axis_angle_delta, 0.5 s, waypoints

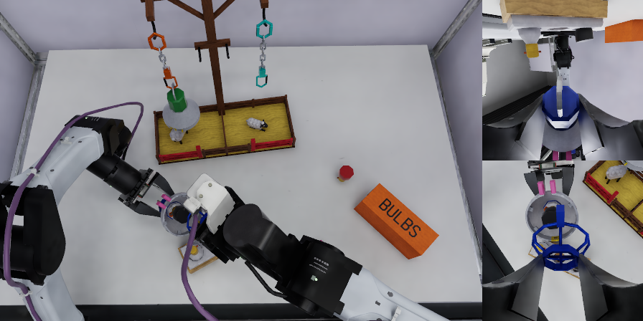R 214 28 235, 50 68 -54, 81 -59 0, 41. L 267 125 126, -40 -70 -58, 85 -53 5, 36. Camera 68 -35 899, 37 2 -93, 0 -100 -2

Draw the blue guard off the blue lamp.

right position: 3.5 -9.1 -9.2; rotation: -0.28 0.69 -0.67 47.0; gripper: 0.0
left position: 0.0 0.0 0.0; gripper: 0.0
